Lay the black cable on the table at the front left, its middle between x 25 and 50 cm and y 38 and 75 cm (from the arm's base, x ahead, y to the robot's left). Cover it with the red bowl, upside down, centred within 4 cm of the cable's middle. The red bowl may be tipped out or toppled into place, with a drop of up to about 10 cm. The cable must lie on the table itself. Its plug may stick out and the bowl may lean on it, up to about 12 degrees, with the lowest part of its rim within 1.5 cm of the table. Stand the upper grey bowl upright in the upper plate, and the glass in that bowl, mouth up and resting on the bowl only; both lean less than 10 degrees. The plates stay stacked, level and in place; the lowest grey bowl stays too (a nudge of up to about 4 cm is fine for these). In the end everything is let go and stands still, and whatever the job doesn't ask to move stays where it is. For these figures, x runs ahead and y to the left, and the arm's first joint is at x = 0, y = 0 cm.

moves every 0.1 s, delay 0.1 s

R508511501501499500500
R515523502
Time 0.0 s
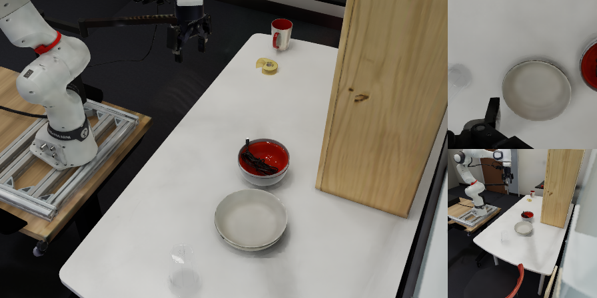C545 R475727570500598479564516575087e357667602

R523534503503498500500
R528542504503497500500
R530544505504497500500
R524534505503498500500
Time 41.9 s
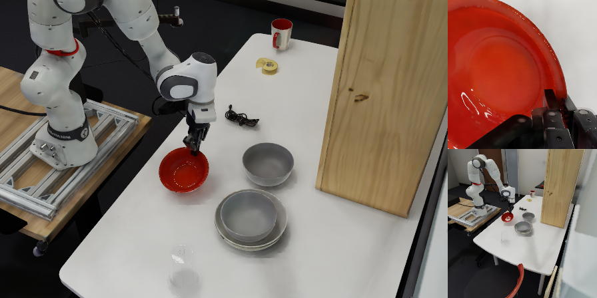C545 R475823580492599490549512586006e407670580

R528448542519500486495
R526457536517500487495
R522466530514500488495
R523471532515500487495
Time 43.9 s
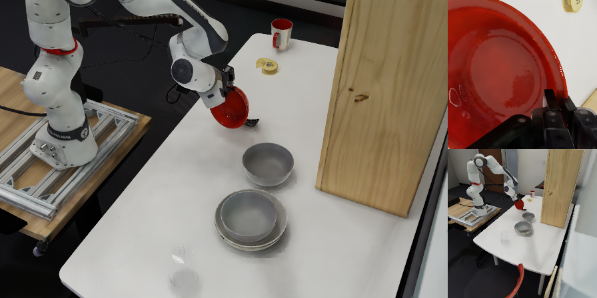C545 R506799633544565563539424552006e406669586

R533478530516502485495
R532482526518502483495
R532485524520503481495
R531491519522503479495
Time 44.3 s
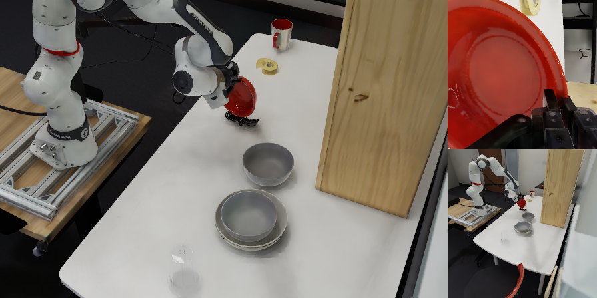C545 R511797643550548572531413538006e413673585

R530499512523504477495
R526512503523505477495
R523520497522505478495
R521517493517505482495
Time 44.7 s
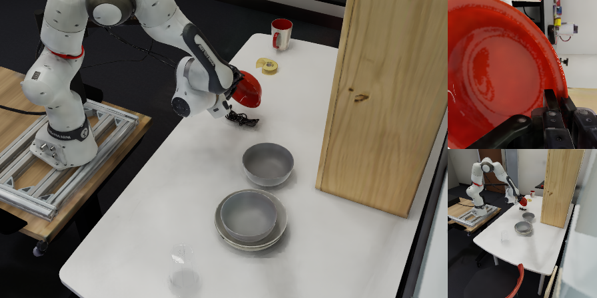C545 R514801649556523580517403517006e425680580

R521515491513505485495
R519508492510505486495
R517501494508503487495
R515497494507502488495
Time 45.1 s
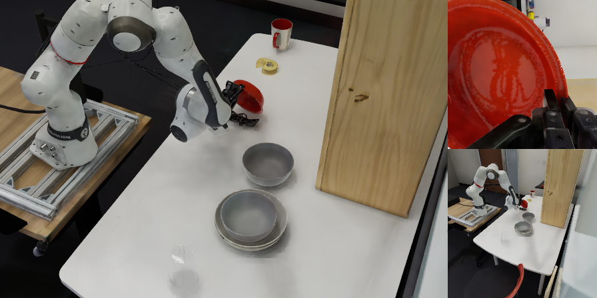C545 R515811647560508580509400504006e438693574

R514494494506502489495
R513492493505502490495
R512491493503502491495
R511493493502502492495
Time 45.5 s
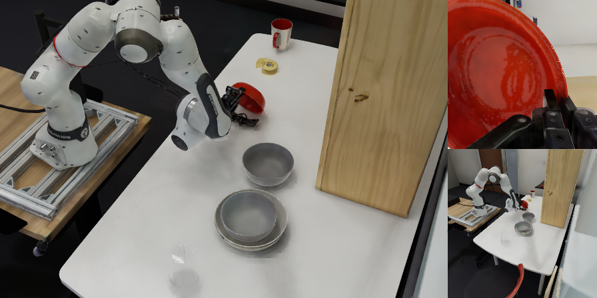C545 R515814647560502580505400499006e442700572

R510496492502502492495
R509498492502502492495
R509498492502502493495
R509498492501502494495
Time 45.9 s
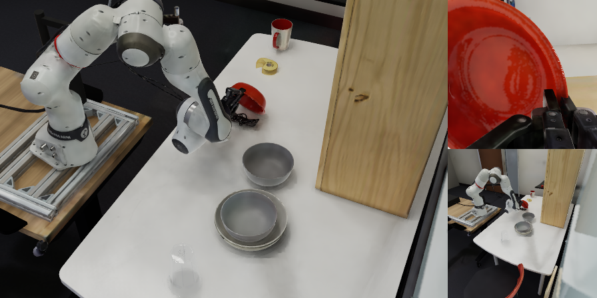C545 R515814647560498580502400496006e444702571

R509497492500502495495
R509497493499502495495
R509497493499502495495
R509497493499502495495
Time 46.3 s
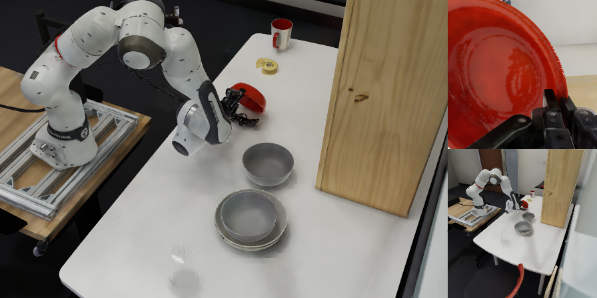C545 R515815647560497580501400495006e444703570

R509497493499502496495
R507496494499502497495
R504496496
R502496498
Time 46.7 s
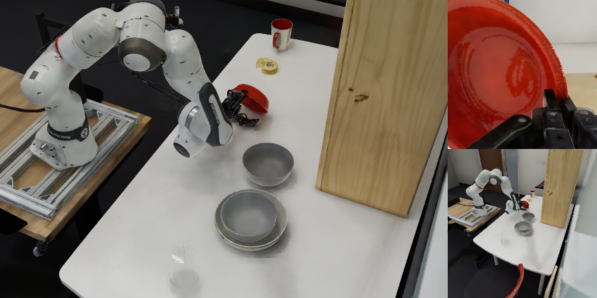C545 R517815645561496579498400496006e445704569

R500496501
R500496502
R500496502
R500496502
R496499498498500502514
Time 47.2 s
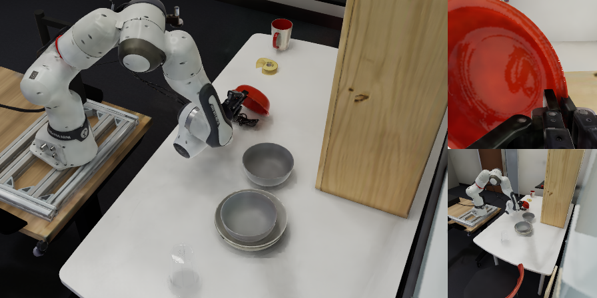C545 R518815644562495579497400496006e445704569

R493503493494500505505
R487509486489500510516
R481515480483500514507
R478514476480500517540
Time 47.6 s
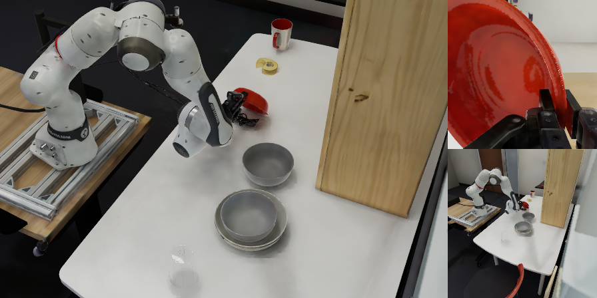C545 R517818643561502579500400502017e443703569

R477513475478501519534
R479510478478501520532
R480507482477501521523
R483505486478501520540
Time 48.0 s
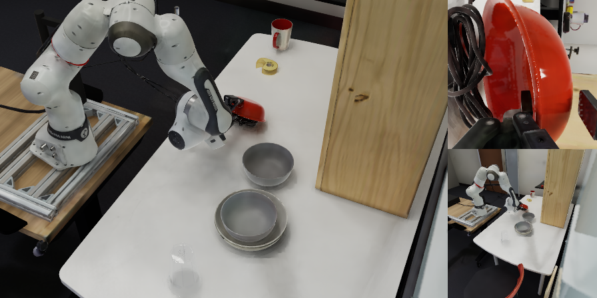C545 R512824637559528576516404523046e438694572

R486504489478502519535
R489502492482502516532
R491501493486502513525
R495499495492503508516
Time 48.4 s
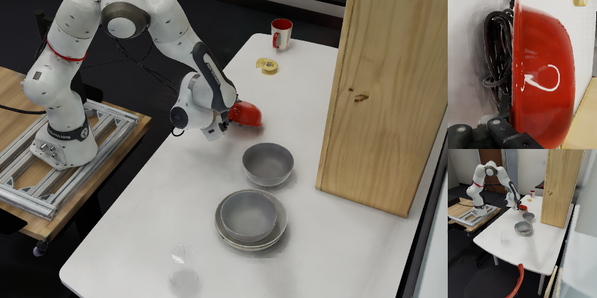C545 R509827634552552568531415542076e432687579

R497500495495503505506
R492492487497502503500
R487485480498502503500
R480472466496500502500
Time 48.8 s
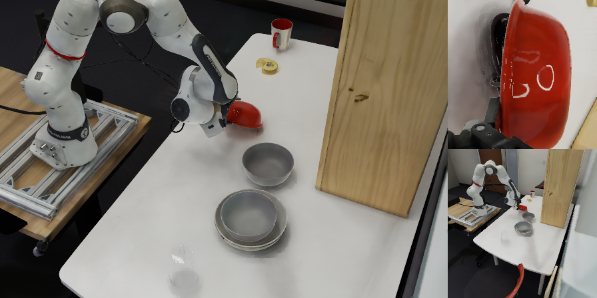C545 R509826634550557565534418546087e430684581

R474462453495497500500
R472454440491493498500
R471450433489491496500
R472455437490490496500
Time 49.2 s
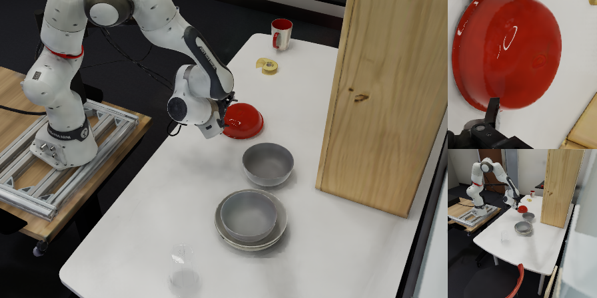C545 R505819621548560564529421553087e421678580

R472463445491491497500
R473471452493491497500
R477480468495494499500
R479486468495494499500
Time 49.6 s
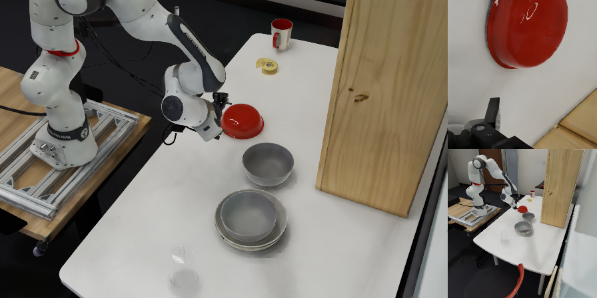C545 R501809604545565562519426564087e409671578

R479490465495493498500
R479492458494492498500
R482493464496494498500
R482493462495494497500
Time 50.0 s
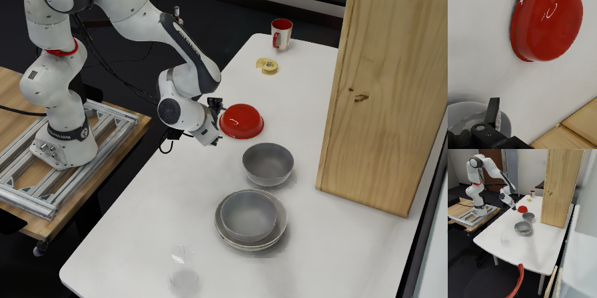C545 R497807593542568561513430570087e404669577

R482494462494492497500
R481494458493491496500
R484493465495493497500
R484493463495493496500
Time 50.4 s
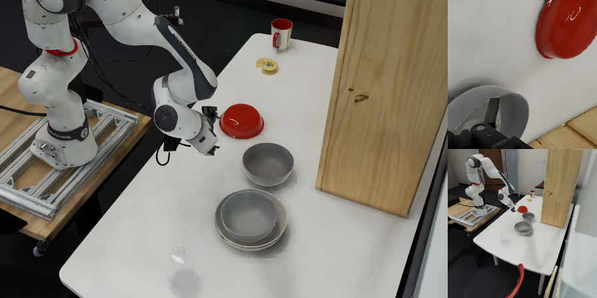C545 R494807581539571559506434575087e402668575

R485493461495492496500
R485493456494490495500
R488493463495492496500
R488493462495492496500
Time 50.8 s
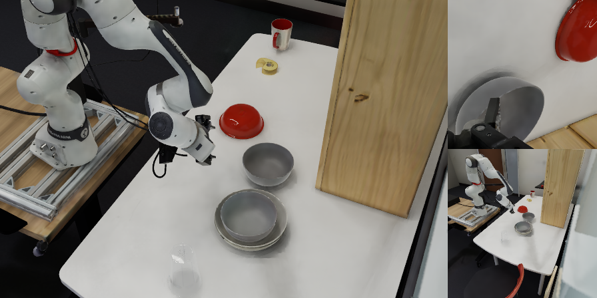C545 R490806569537573557497439579087e400668572

R488494461494492496500
R487494456493491496500
R489495463495492496500
R489495462495492496500
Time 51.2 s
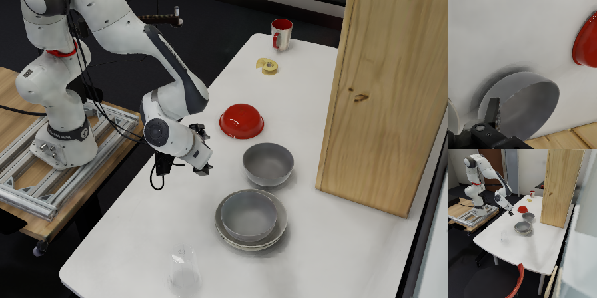C545 R487805557536576554489446583087e399668570

R488496460495491496500
R487497455494490496500
R490498462495492497500
R490499460495492497500
